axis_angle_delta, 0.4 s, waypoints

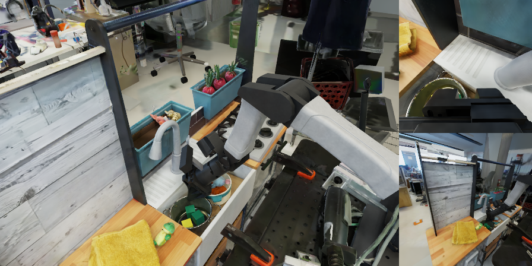R 500 -8 65, 58 44 -69, 58 -81 -3, 7. Camera 132 436 777, 47 -63 -61, -80 -60 0

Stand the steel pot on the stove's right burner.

position: -1.6 -0.8 9.6; rotation: 0.71 0.44 -0.55 13.7; gripper: 0.0
